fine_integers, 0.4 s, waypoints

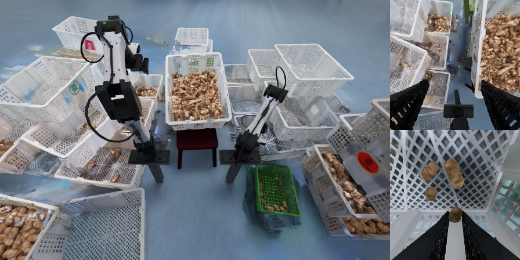R 217 -390 65, -2 3 -100, -99 -13 1, 24. L 276 275 619, 47 -2 -88, 1 -100 2, 94. Camera -404 7 1039, 62 -1 -78, 0 -100 1
21679,-38994,6499,-23536,20598,566,2423,27603,27487,61939,30293,251,7476,9400

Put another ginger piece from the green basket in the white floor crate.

22475,-39576,5353,-23614,20729,237,1926,27598,27485,61949,30290,252,7478,9400
